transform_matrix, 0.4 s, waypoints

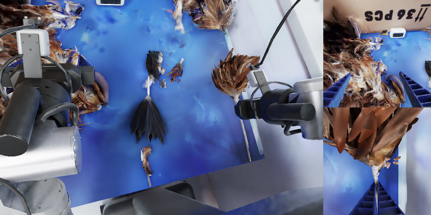R 250 -277 38, 28 -1 -96, -5 -100 0, 6. L 437 215 185, 80 -14 -59, -16 -99 1, 103. Camera 182 160 711, 17 -27 -95, -26 -94 22
right matrix: 0.957 -0.049 0.285 0.250 -0.047 -0.999 -0.014 -0.277 0.285 0.000 -0.959 0.038; gripper: 0.006
left matrix: 0.579 -0.161 0.799 0.437 -0.086 -0.987 -0.136 0.215 0.811 0.010 -0.586 0.185; gripper: 0.103

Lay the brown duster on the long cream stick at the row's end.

right matrix: 0.958 -0.056 0.280 0.248 -0.055 -0.998 -0.013 -0.276 0.280 -0.003 -0.960 0.028; gripper: 0.000
